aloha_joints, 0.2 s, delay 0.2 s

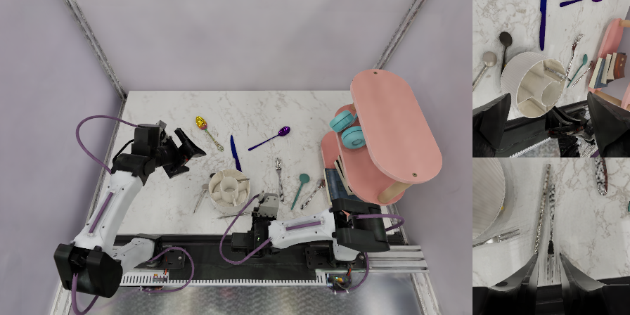R joints 86 96 49 -47 52 95, 124 -61 44, 78 -7 -62, -11 -99 -2, 24. L joints -10 64 56 -39 22 -47, 273 171 213, 56 -48 -68, 26 -68 69, 86. Camera -144 24 956, 50 1 -87, 0 -100 -1
[-0.169, 1.119, 0.984, -0.683, 0.379, -0.819, 1.00, 1.502, 1.678, 0.860, -0.818, 0.907, 1.658, 0.28]

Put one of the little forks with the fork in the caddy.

[-0.169, 1.119, 0.984, -0.683, 0.379, -0.819, 1.00, 1.502, 1.682, 0.863, -0.827, 0.908, 1.660, 0.29]
